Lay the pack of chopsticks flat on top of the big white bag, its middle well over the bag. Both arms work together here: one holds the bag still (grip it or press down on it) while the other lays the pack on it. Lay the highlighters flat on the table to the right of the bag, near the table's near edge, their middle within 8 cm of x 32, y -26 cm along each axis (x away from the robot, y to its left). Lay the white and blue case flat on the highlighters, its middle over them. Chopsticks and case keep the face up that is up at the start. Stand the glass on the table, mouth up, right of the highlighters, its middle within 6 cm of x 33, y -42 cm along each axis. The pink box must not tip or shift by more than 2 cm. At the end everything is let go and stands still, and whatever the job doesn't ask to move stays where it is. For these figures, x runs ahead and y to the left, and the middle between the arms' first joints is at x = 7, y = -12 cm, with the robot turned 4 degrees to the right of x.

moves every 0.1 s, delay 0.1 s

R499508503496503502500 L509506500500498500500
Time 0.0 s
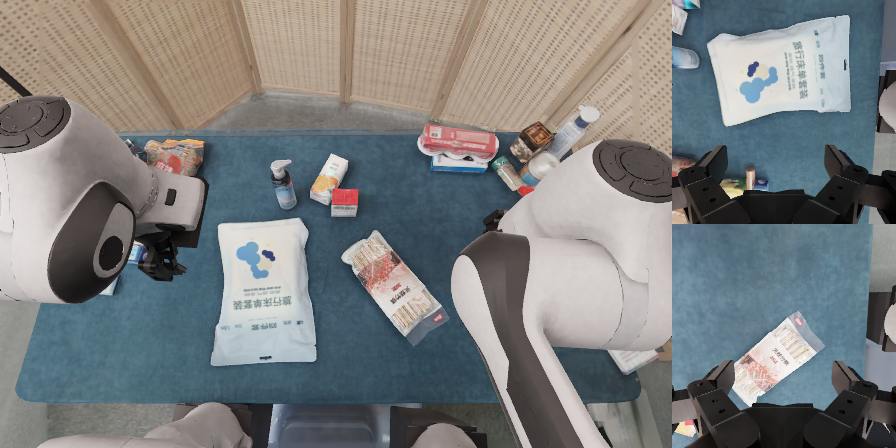C569 R562653286500600500494500400085e556567170 L437649297500600502496502400085e431568177

R497516507493506504500 L517513499500496500500
R497521512491506505493 L526520499500494500488
R497519512491506505493 L528522500500493500488
R497513508493505504500 L523517500500495500492
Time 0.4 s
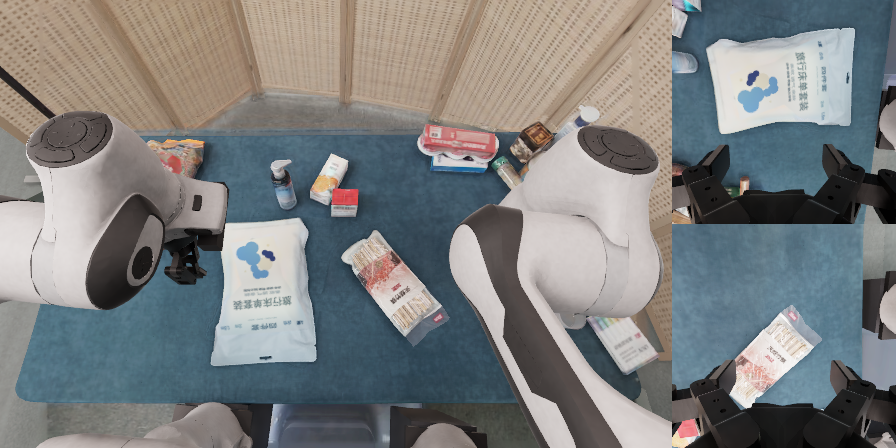C569 R561660289494599489487489402080e556563180 L445655297500600502502502400077e432567178

R497514508493506504500 L523517500500495500492
R496516509492507505500 L525519499500493499492
R497516508492505505500 L524518499500494500492
R498516510492505504492 L524518500500495500491
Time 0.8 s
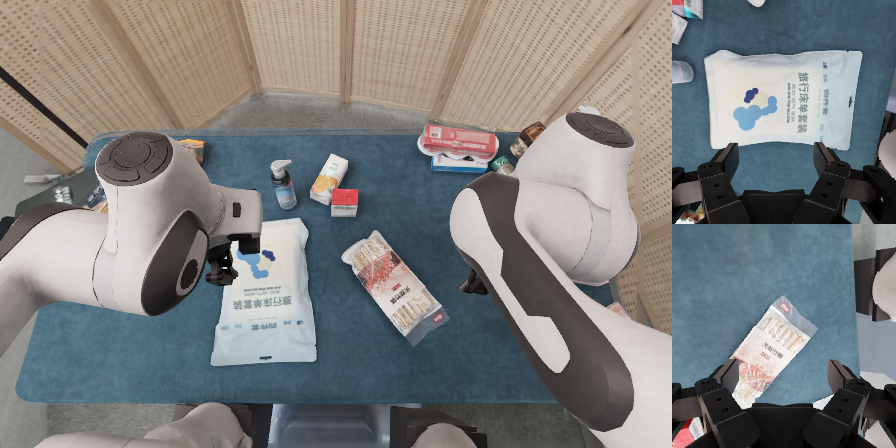C569 R560667292487597479479477405078e558560194 L455662296500600502511502401065e433565182

R497516509492507504492 L526518500500494500493
R497516509492506504495 L524518499499495500495
R498517510492505505500 L524519499500494500492
R496516510492506505500 L525518501500493499492
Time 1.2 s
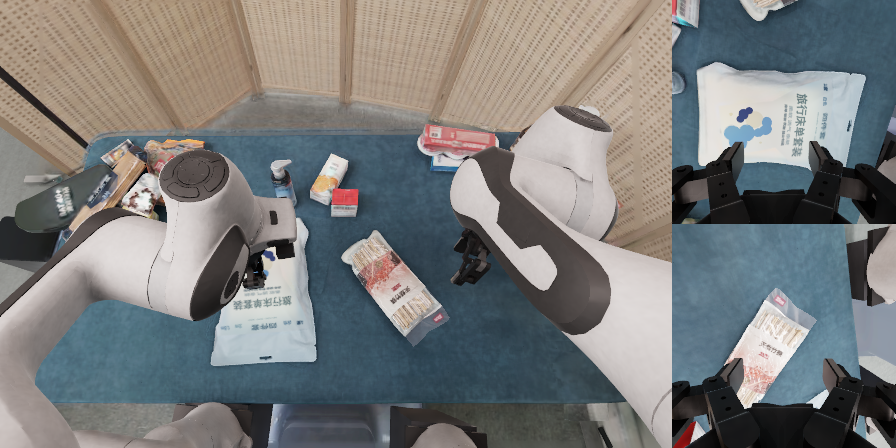C569 R558674295479593469472464411070e559559208 L465670296499600501519501402056e435563188

R497515509493506504500 L524517499500495499495
R497516509492506504493 L524518499500495500493
R496516509491507505493 L525518500500493500493
R498516509492505505495 L525518499499495500500
